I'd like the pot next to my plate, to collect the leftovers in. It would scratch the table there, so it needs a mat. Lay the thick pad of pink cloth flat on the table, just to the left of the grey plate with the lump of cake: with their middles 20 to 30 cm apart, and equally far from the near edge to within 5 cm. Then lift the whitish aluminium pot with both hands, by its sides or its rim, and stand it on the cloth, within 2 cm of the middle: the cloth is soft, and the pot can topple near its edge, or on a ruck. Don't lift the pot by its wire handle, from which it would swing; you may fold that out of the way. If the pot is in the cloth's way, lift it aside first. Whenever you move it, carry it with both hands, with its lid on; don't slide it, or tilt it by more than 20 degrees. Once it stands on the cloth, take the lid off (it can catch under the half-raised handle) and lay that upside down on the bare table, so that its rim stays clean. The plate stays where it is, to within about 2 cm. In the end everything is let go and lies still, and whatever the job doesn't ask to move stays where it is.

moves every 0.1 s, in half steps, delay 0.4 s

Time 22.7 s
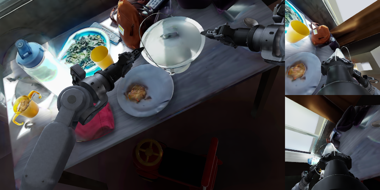C560 R499666381428542555553585505005e609628268 L450669375554534577551414503005e378641233

R435482474e475540508 L439484471504496499496
R435484474503496503496e471542509 L438484469
R435484474503496503496 L438484469504496499496
R436482476 L439484471
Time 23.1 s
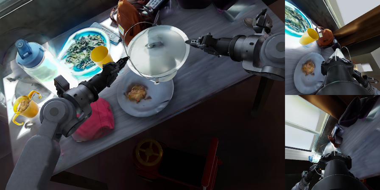C560 R487666375427542554553585506005e605633270 L438669368553534578550413504005e371640224

R435482474501498504496 L439484471501496497496
R435482474 L438484469
R435482474503496503496 L438484469504496499496
R435484474 L438484469
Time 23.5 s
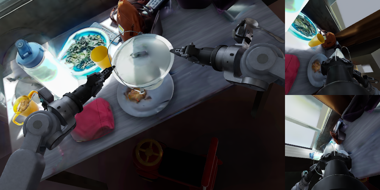C560 R474667369426542553553585507005e600641273 L425669362551534579550414504005e366637215

R435484474e458536513 L438486469502496499496
R435484474501498504497e455538512 L438486469e479468460
R436482476 L439484471504496499496e481468460
R436482476501496504497 L439484471
